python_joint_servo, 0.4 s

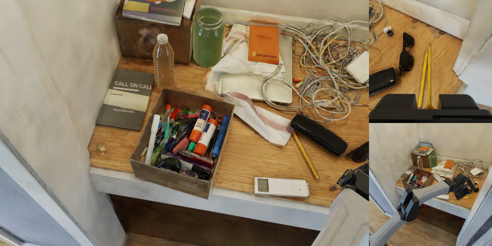R joints -28 151 140 -37 8 21, 556 -307 64, 52 -44 -74, -75 -65 -14, 5. Camera 165 6 816, 52 13 -84, 25 -97 0
arm.servo_j([-0.491, 2.637, 2.449, -0.654, 0.144, 0.367])
arm.gripper.move(0.005)

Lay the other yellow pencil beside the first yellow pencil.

arm.servo_j([-0.490, 2.698, 2.427, -0.643, 0.139, 0.389])
arm.gripper.move(0.000)
